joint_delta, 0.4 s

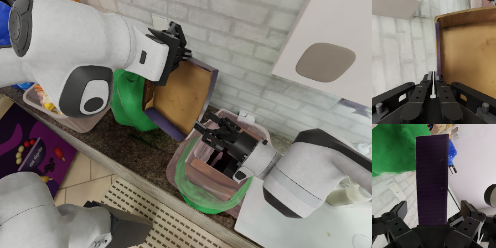R joints 34 -7 -10 -145 118 112 20, 431 76 363, 19 98 3, -86 15 49, 85. L joints -21 -37 7 -150 5 170 41, 506 183 497, 80 -24 -54, -54 11 -84, 3. Camera 158 -13 793, 46 25 -85, 49 -87 1

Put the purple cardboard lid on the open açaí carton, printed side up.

R508512509514516511497500 L500500500500500500500497
